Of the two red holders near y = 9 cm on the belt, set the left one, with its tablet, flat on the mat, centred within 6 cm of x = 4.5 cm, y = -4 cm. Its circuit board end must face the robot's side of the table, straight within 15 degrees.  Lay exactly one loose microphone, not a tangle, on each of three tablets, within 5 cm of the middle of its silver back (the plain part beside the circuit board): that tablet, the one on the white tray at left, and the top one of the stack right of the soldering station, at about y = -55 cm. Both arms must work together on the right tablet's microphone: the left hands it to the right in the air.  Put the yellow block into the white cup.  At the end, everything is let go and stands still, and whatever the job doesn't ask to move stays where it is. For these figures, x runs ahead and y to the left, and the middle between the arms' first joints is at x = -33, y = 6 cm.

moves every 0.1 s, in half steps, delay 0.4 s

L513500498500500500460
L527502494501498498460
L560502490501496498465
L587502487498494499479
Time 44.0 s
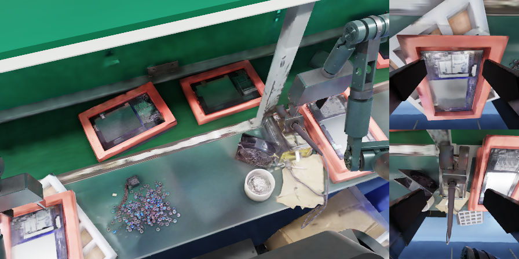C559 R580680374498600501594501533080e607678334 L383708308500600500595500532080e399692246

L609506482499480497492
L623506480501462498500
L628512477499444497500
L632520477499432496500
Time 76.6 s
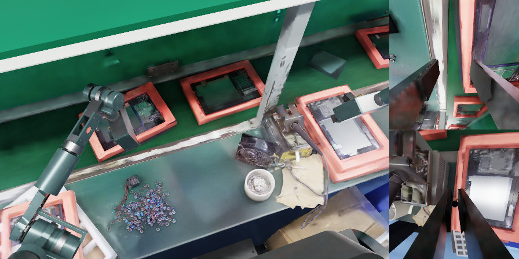C559 R615700379478593528592511537008e664680297 L448720373516598509457499590043e413661285

R531554502503504497500 L500516513
R515536501 L501510504
R504526499
R500514500500500500510
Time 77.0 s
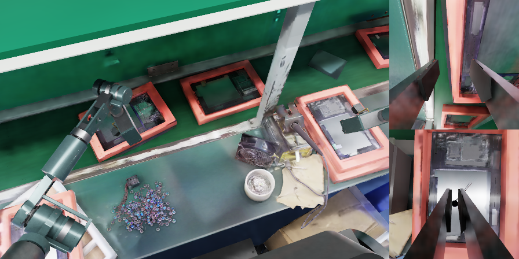C559 R629719382486592538594501533008e664685282 L448725379512599507450499586043e417653290

R499504497500500500510 Le492492504
Le492492504
hold
hold
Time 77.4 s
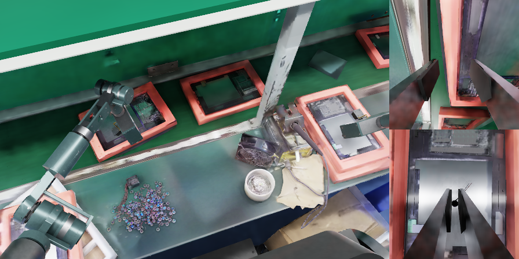C559 R631723384487591540595499532014e663686278 L447727379511599507449500586043e418651291

hold
hold
hold
hold
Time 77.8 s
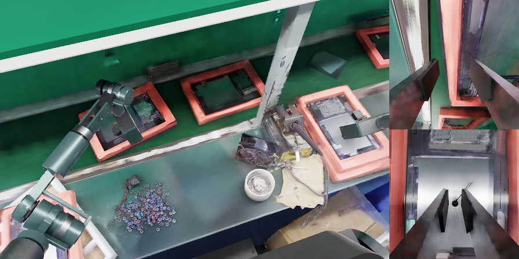C559 R631723383487591539595500532017e663686278 L448727379511599507449500586043e417650291

hold
R498484506 L499508502500502500500
R497470509 L499516502499504502500
R494440517 L500518500
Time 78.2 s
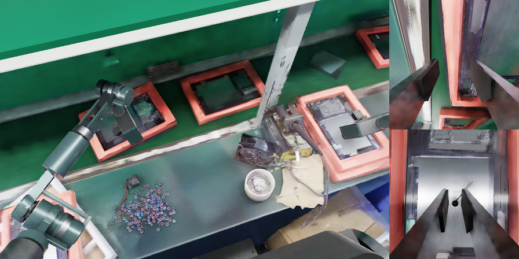C559 R631723383487591539595500532017e663686278 L448728378512599507450500586043e417650291

R494416523 L501520498
R497432522 L501520498
R497454516 L500516500e494490504
R497478508 L502508501500502500460e492488506
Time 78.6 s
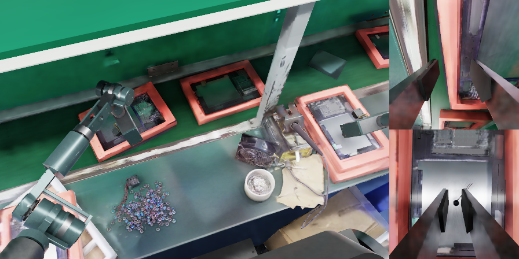C559 R630718384487592538595500532017e664685282 L448730379511599507451500587043e418649292

R499494504 L498502499500502500460
L500500500501500498480
L500500500500500500483
L500500500500500500483
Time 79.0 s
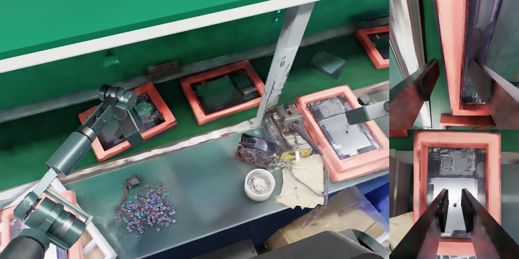C559 R630707387487591539595500532017e666682289 L449733379511599506452500588020e419649292

L502500501500500500483
hold
hold
hold
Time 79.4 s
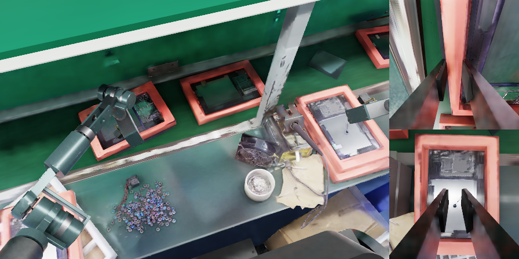C559 R630707387487591539595500532017e666682290 L448733379512599507452500587018e418648292

hold
L501488496
L504476493
L517458480
L530442466
L537446445502516501490
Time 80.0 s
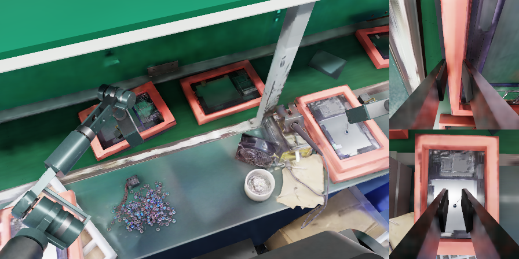C559 R630707387487591539595500532017e666682290 L448733378512599506451500587018e417649292

L539452429502530501490
L527470439500532500490
L513484456500530500490
L506490462500530500490e491522484
